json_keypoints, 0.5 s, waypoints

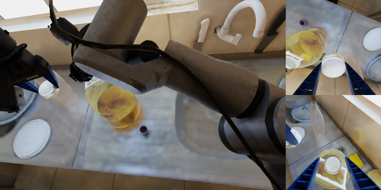R 437 273 343, 37 62 -69, 86 -50 1, 59. L 371 395 340, 0 0 -100, -35 94 0, 52. Camera 150 1 706, 46 24 -86, 11 -97 -21
{"right": {"points": [391.8, 198.6, 426.1, 402.2, 293.0, 342.8, 470.9, 253.0, 343.9]}, "left": {"points": [371.4, 394.8, 459.5, 358.9, 428.3, 339.5, 383.8, 361.1, 339.5]}}

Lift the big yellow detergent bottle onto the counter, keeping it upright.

{"right": {"points": [386.0, 191.3, 448.3, 395.3, 286.1, 365.0, 464.6, 245.9, 365.6]}, "left": {"points": [371.5, 394.5, 459.7, 366.1, 408.7, 339.6, 376.7, 380.1, 339.7]}}
